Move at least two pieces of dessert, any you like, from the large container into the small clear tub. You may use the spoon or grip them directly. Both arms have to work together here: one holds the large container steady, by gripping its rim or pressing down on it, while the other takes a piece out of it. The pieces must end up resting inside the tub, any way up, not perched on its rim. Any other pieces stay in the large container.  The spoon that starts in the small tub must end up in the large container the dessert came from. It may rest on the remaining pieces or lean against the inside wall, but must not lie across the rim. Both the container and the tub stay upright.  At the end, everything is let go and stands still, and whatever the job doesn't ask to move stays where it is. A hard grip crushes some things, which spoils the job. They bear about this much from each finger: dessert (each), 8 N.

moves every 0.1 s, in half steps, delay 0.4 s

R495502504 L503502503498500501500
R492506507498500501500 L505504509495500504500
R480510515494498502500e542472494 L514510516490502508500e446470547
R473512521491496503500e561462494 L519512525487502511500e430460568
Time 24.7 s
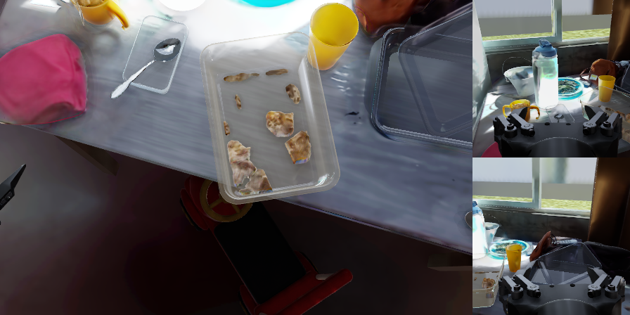C578 R583637244502524597600495499090e554652092 L429641287550528582585501448090e371649143

R460522530486492503500 L525524532480504515500
R453526537484494503500 L530524540476504516500
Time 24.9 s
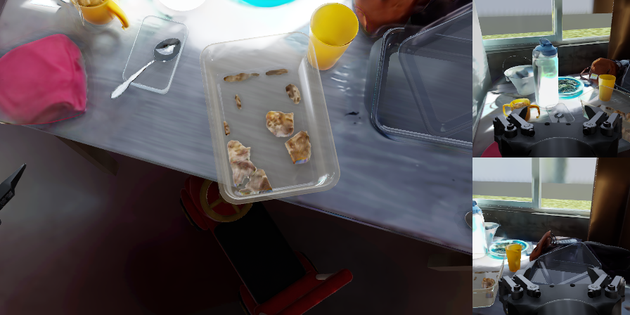C578 R583638244502524597600495499090e555652092 L429641288550529582585501448090e370648144

R447524543485494505460e574482539 L530528540475504521460e392344650
R443524544485492505460e597452539 L530532539475504521460e429350648
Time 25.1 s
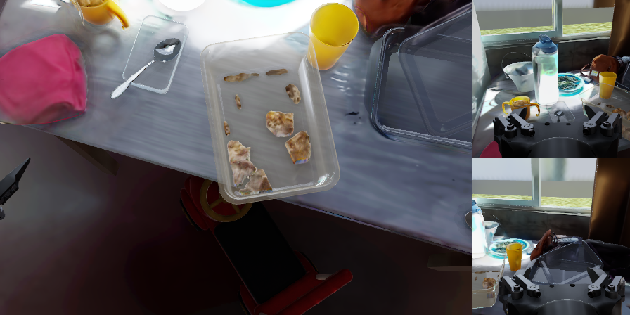C578 R581638246502526596600496499090e559650092 L431642290549534580585501448090e365645149

R458524531488492502460 L520526529482502515460
R460526530488494502474 L515520533482502515465
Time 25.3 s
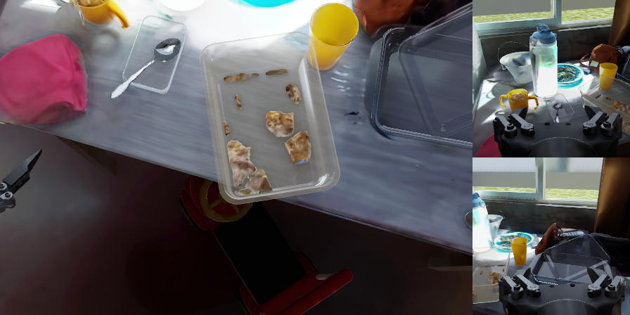C578 R578641249500532595600497501090e565648094 L434644293548542577585500447090e355637160

R454530539484494503486e590444561 L523524537478502516477e496344628
R458522533486494503494e582442555 L515514537484502516488e506350608
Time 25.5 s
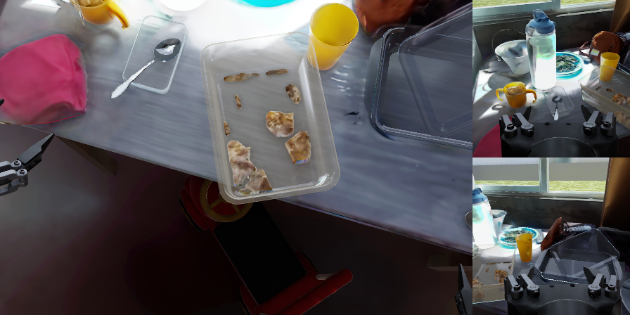C578 R572643253497537593600500503070e572646099 L437647297546552572584501446069e345622175

R463524534486494503500 L513524534482502516500
R454528539484494503500 L519528538478502518500
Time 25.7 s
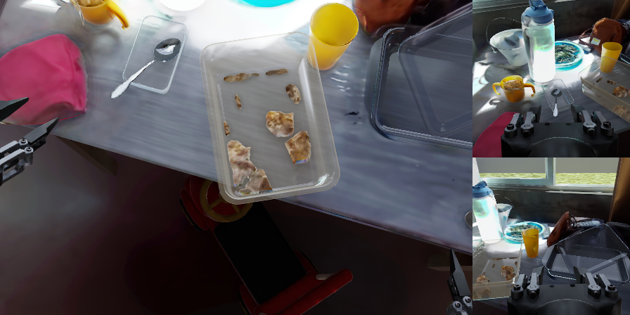C578 R568646257495541591600501505044e581642103 L439649300544560567584501445042e342610187

R463522534488496502500e551466570 L515516537484502516500e564356590
R463522534488494502500e546464573 L515518537484500514500e582362582
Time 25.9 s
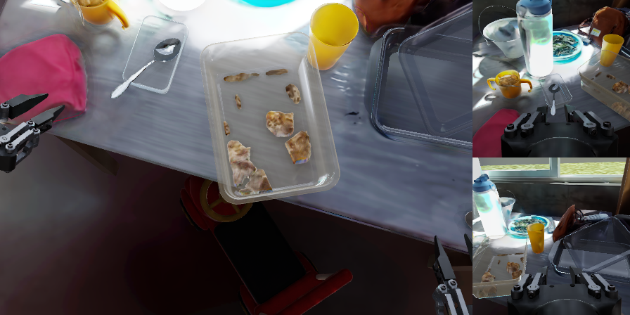C578 R563648260492545589600503507036e589637109 L442651304541566563583501444026e342596199

R456528540484494503500 L509524541479500520500
R465522535488496502500 L511518539484502516500
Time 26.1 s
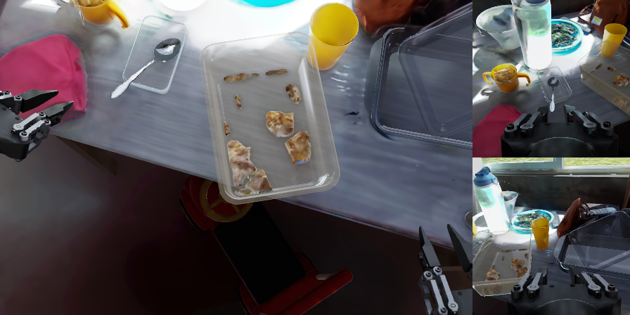C578 R559651264490550586600505509035e595634115 L444654306538573557582501443025e345582209

R463524535488494502500e523482575 L515524539484502514500
R458534539484494503500e522476585 L521536539480500515500e617434573
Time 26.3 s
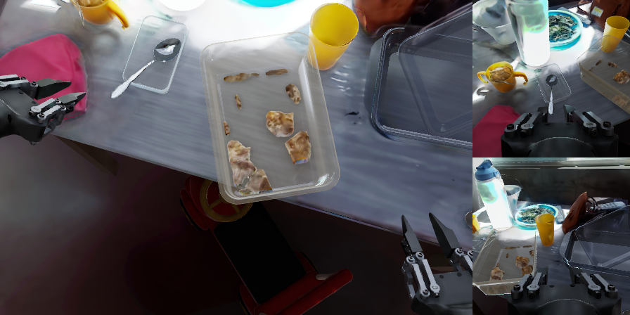C578 R555653267488554584599507510035e600631123 L447655309536578551582501442025e353568219

R473526534490496501500 L519524538485500511500e609438556
R475530534492496503500 L509534539487500513500
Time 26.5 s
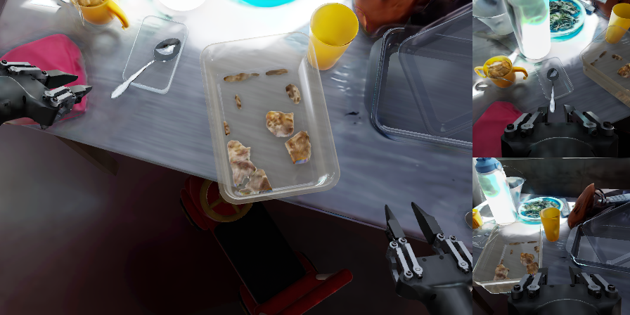C578 R551656271486558580599508511035e603629131 L448658313531584545581502442025e362558227

R475540534489496504500 L508550537484500514500
R477538533490498501500e503490558 L517546532487502511500e601492551
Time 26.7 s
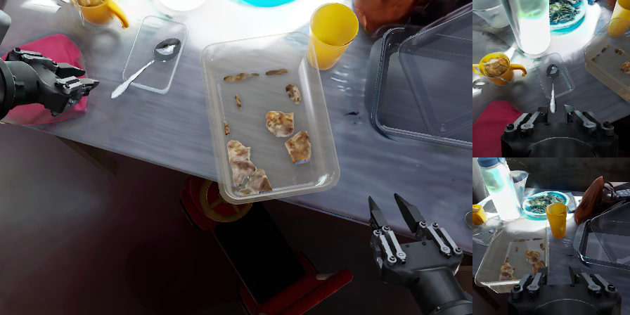C578 R547659274484562577599510513035e605628139 L451661316527588539581501441025e370553233

R488528527494498500500 L514534529492500507500e590488535
R490524520494498502500 L502532525494500508500
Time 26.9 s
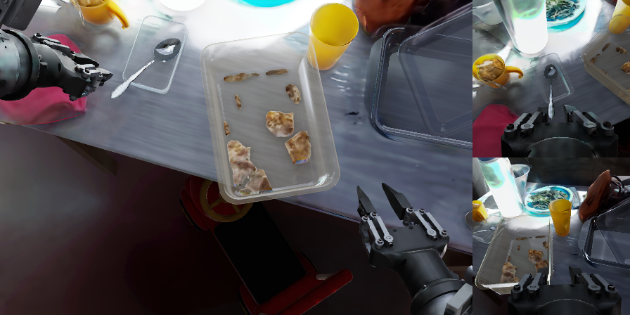C578 R544661278482564575598511514035e605627146 L453663319524591534581501441025e382548239

R495522516 L499532517494500506500
R494518513e508476523 L503524514495500504500e558498516
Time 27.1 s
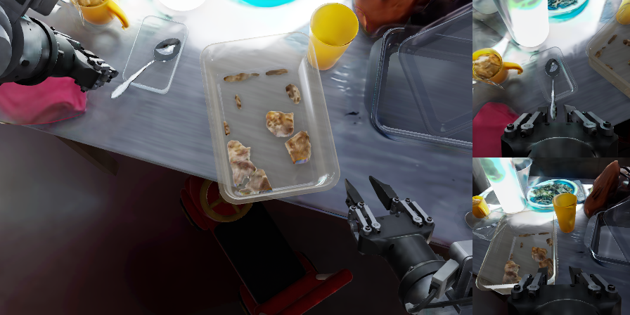C578 R541665281480566572598513515035e605628151 L455668322520594528580500440025e390547244

R494514508496500501500e513464521 L506516513497500503500e563488511
R502512506 L498512513
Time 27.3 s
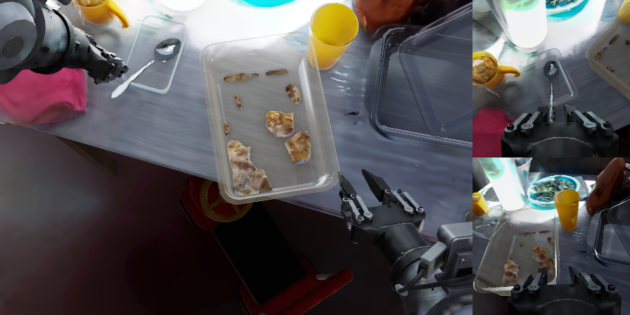C578 R540668283479568571598514515035e605627155 L457671325518595525580501440025e398546248

R501510510 L497514509497500503500
R497510509498498501500 L500516506e549498507
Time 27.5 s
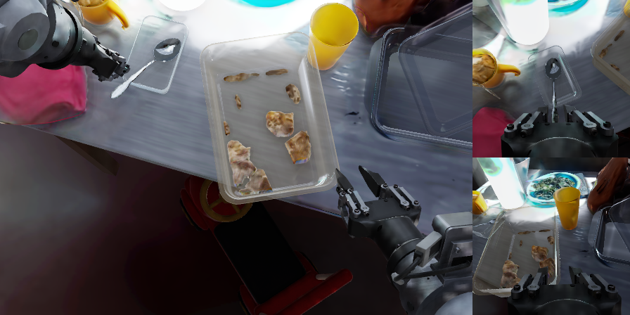C578 R539670285479568570598515515035e605627157 L457675326517596523580500440025e403547250

R494508508e508470518 L503514509497500503500e559492506
R500508506e512460517 L497510509500500506500
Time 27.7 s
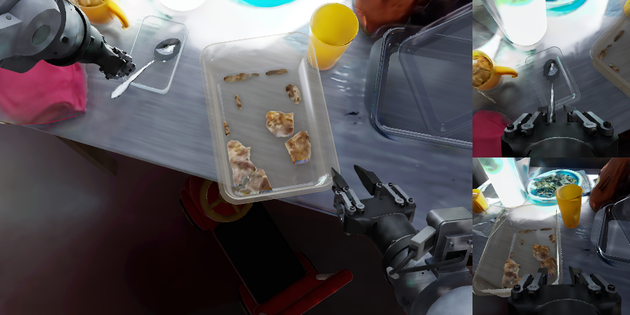C578 R538671285479569569598515515035e606624159 L458676327516596522580501440025e409547251

R505506503 L494506506
R502504499 L496504501
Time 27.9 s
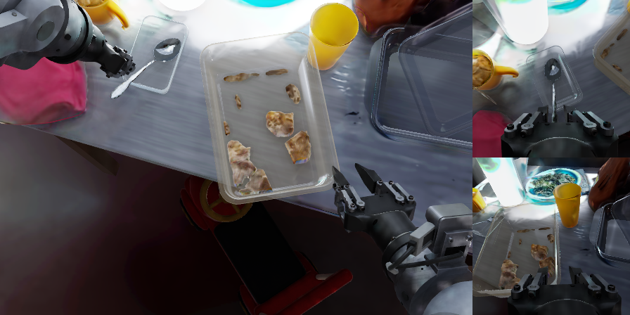C578 R538672286479570569598515515035e606624160 L458677327516597521580500440025e412547252

hold
hold
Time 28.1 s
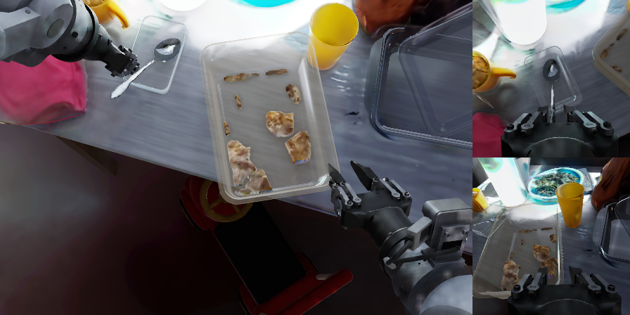C578 R538673287478570568597516516035e607622161 L459678328515597520580500439025e417546252

hold
hold
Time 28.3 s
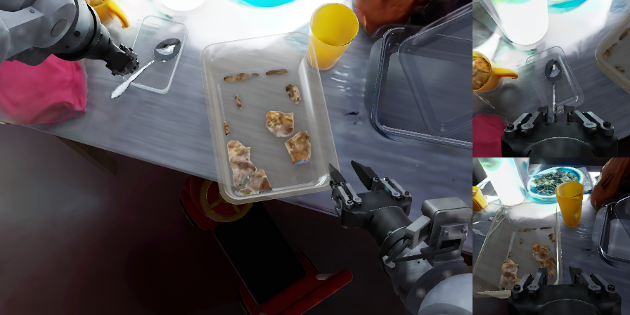C578 R538673287478570568598515516035e607620162 L458679329514597520580501440025e418547253

R500506506 L501510502
R499512511 L501520504
R493522517 L504532505498498501500
R492528520e499488528 L504536507e534518512
R493528517e501480529 L506534506e535516510
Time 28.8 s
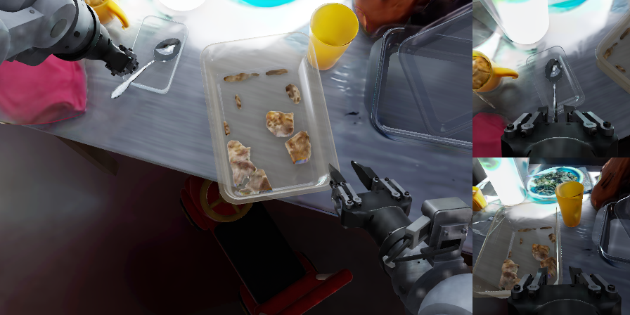C578 R538674287478570568598515516035e607620162 L458679329514597520580501440025e418547253

R499514511 L499518504
R497510509 L496516501
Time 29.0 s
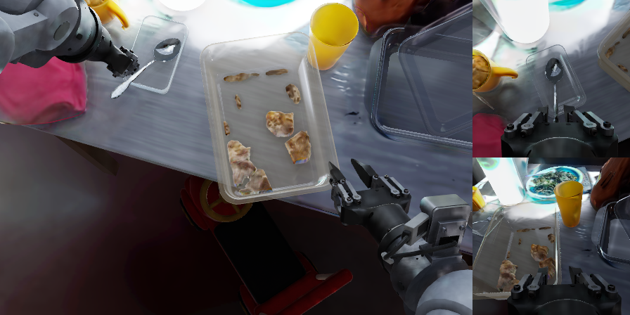C578 R538675289478570568598515516035e607620163 L458682329513597520580501440025e419548254

R494510513 L501516502
R496512512e499486522 L502518499
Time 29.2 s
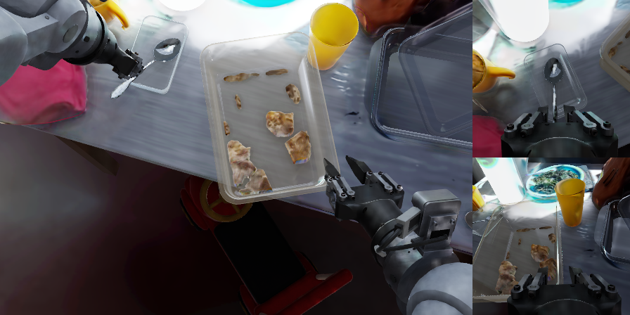C578 R537678290478570568598516516035e607619166 L459686330514597520580501440025e422550255

R495512510e501480521 L503514501
R499510509 L503514501
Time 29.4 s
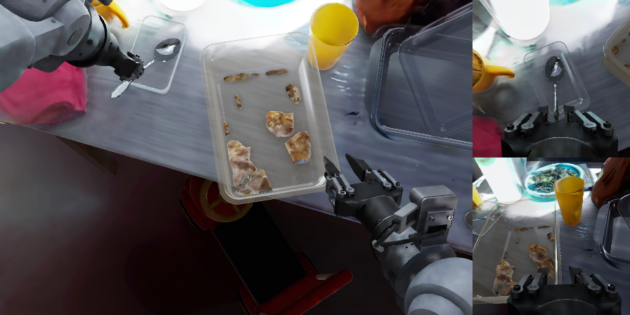C578 R537679291478570568598515516035e607618167 L459687330513597520580501440025e423552256

R495510510 L503514501e514506504
R495508510 L503514501e513506502
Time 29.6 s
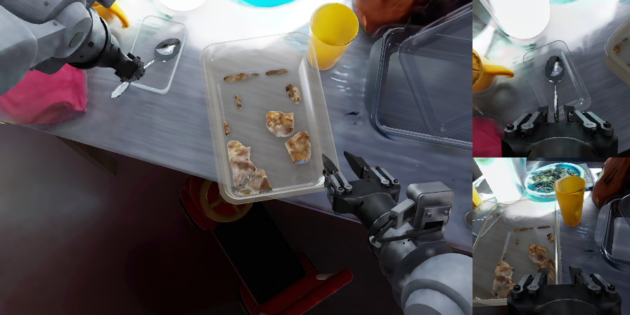C578 R536680292478570568598515516035e607618168 L459689330513597520580501440025e423553256

R496506506500500500494 L500506500500498500494
R499504503500502500494e501490508 L498502501500498500494
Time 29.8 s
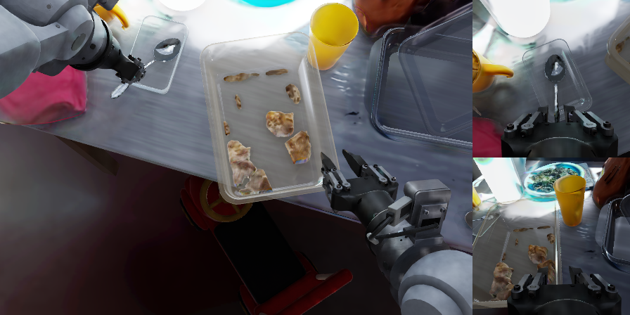C578 R536681293478570568598515516035e607616170 L459691330513597520580501440025e424554257

R498502501500500500488e501488508 L500500500500500500488
R498500501500500500488 L500500500500500500489
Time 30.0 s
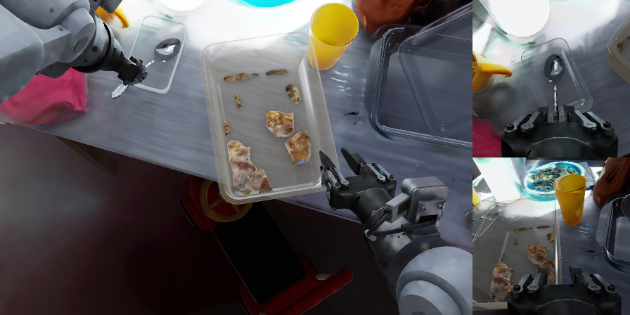C578 R536682294478570568598515516035e606617171 L459692330513597520580501440025e425554257

R500500500500500500488 L500500500500500500491
R500500500500500500488 L500500500500500500493
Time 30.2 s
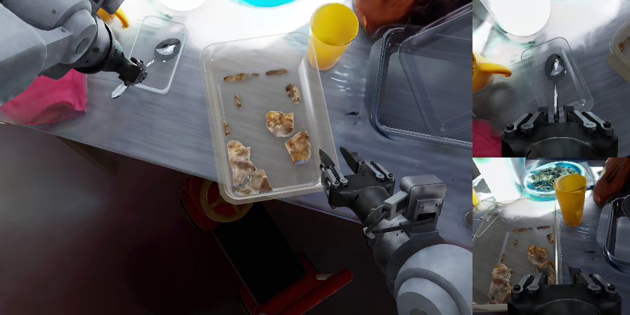C578 R536683295478570568598515515032e606617172 L459693330513597520581501441022e425555257

R498500501500500500490 L500500500500500500495
R500500500500500500492 L500500500500500500495
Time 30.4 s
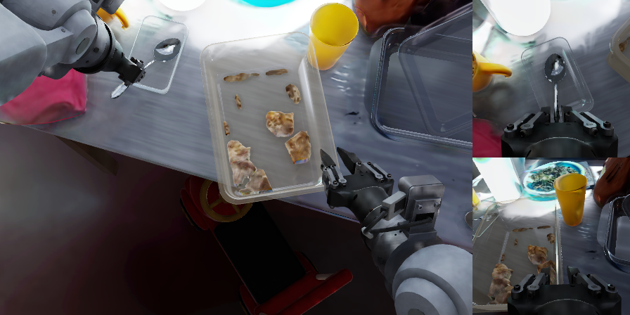C578 R536683295478570568598515515024e606616172 L459693330513597520581501441014e425555257

R500500500500500500494 L500500500500500500495
R498500501500500500495 L500500500500500500495
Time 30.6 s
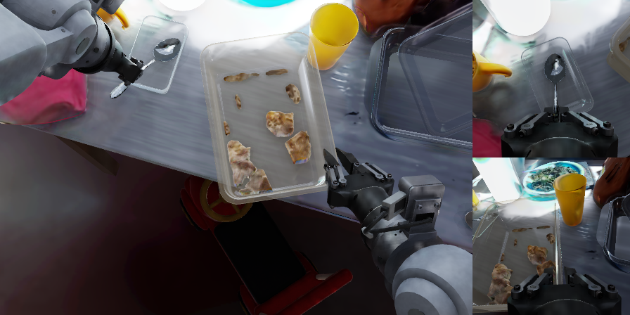C578 R536683295479570568598515515016e606616172 L459693330513597520581501441008e425555257

L500500500500500500504
hold
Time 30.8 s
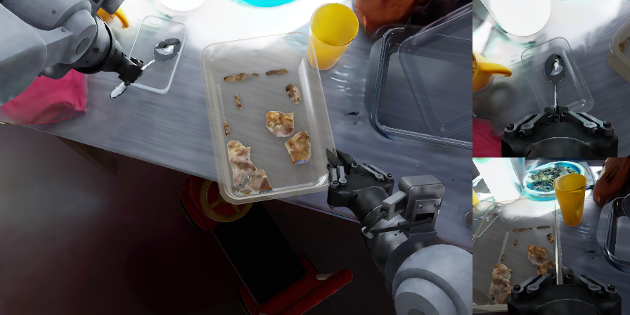C578 R536683295479570568598515515008e606616172 L459693330513597520581501441007e425555257

hold
R500500500500500500504
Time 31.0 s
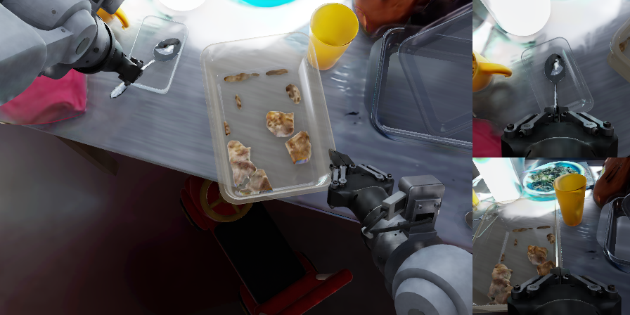C578 R536683295479570568598515515002e606616172 L459693330513597520581501441007e425555257

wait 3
L500492500
L500484500
L500464500
L500450500
L506430500501500497500
L512420498503502497500
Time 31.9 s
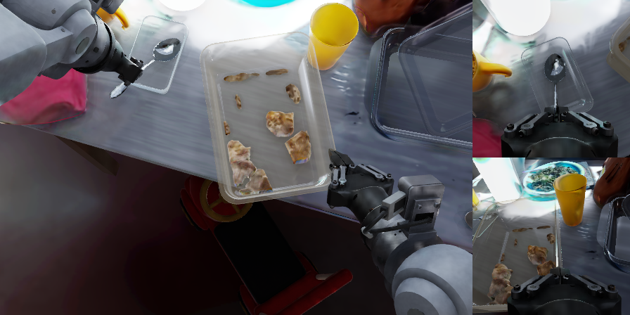C578 R536683295479570568598515515002e606616172 L459692330513597520581501441007e425554257

L534424493507502496500
L553432487508504493500
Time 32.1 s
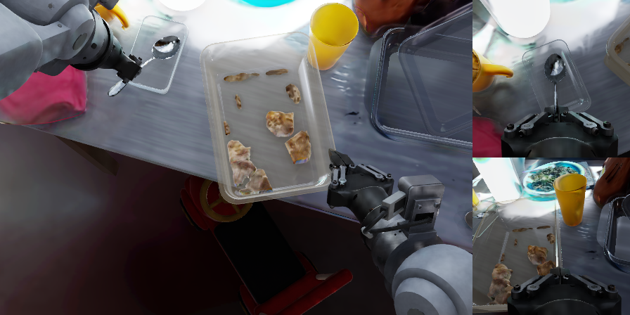C578 R536683295479570568598515515002e606616172 L459688330513597520581501441007e425552256

L571458479508506491500
L573476480510506492500
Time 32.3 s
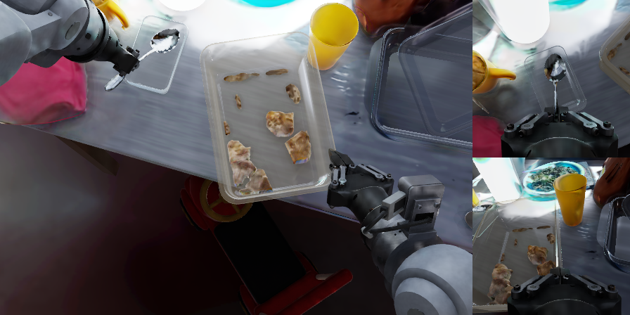C578 R536683295479570568598515515002e606616172 L460681330514597520581501441007e424547253

L568490475508504493500
L570498477506504494500
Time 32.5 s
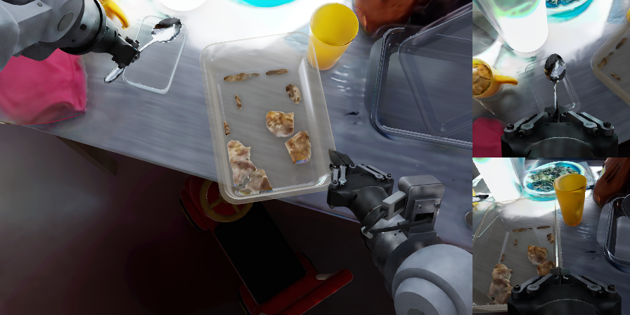C578 R536683295479570568598515515002e606616172 L463674329515596523580501440007e423542250

L571504479504506494500e498510507
L574508475504506494500e492518513
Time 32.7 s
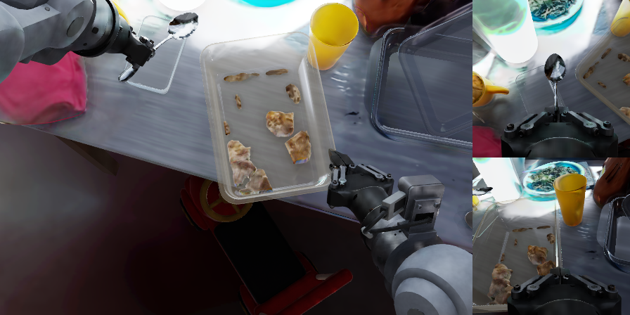C578 R536683295479570568598515515002e606616172 L470670328519595526579501439007e424539248

L572514476504506494500
L574520475503506495500
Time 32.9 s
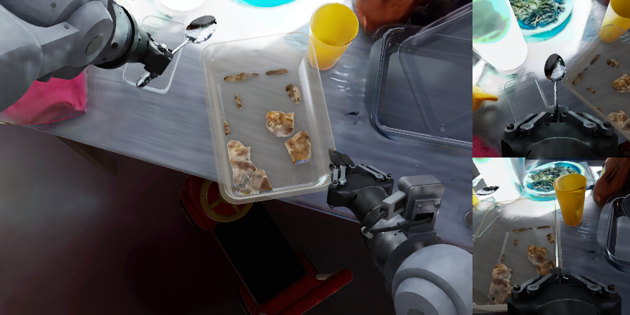C578 R536683295479570568598515515002e606616172 L476669326521593529579501438007e426538248

L570522477501506497500e507530521
L561534482e499544528
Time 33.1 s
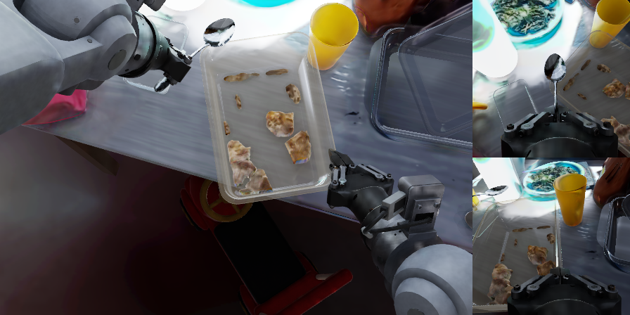C578 R536683295479570568598515515002e606616172 L483670325523592531578502437007e426539248

L558546485501502496500
L546544487
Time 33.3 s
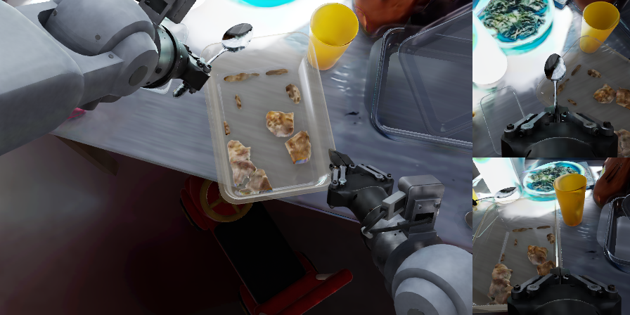C578 R536683295479570568598515515002e606616172 L490671323525591532576501436007e427541250

L532548487
L522546497499502498500e492552526
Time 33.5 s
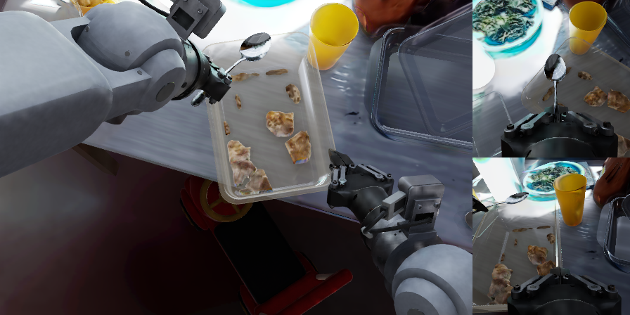C578 R536683295479570568598515515002e606616172 L497674321526591532575502434007e428544252

L515548495e483556525
L512534498
